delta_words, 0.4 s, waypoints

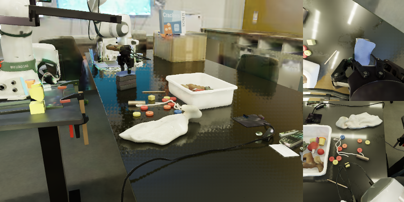R -163 354 1556, 0 100 0, -69 0 72, 63. Camera 463, 0 33 94, 100 0 0

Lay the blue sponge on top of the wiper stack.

R down 2 tipaway 0 close 38
